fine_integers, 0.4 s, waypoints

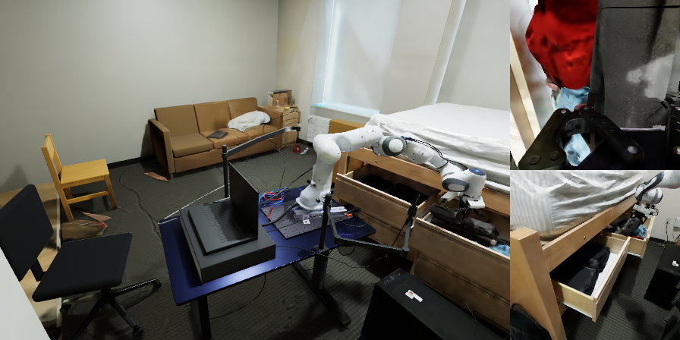R 674 -440 751, 21 4 -98, 97 12 21, 68. Camera -906 -1042 1647, 38 82 -43, 91 -42 0
67436,-44003,75129,19836,22502,2524,6766

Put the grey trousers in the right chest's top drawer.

66487,-44378,72456,19363,23037,2256,2830
